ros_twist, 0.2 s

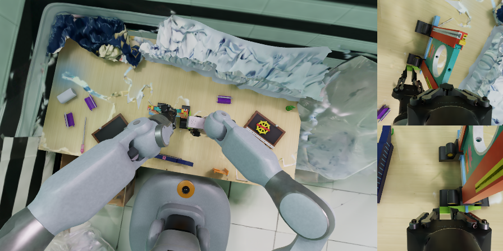R 525 28 42, -3 34 -94, 100 2 -2, 22. L 570 90 238, 40 -13 -91, 88 34 34, 0. Camera 473 15 987, 6 2 -100, 15 -99 -1

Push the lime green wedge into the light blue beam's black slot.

right_twist: {linear: {x: -0.004, y: -0.001, z: -0.001}, angular: {x: 0.00, y: 0.03, z: 0.01}}
right_gripper: {position: 0.035}
left_twist: {linear: {x: 0.000, y: 0.000, z: 0.000}, angular: {x: 0.00, y: 0.00, z: 0.00}}
left_gripper: {position: 0.000}
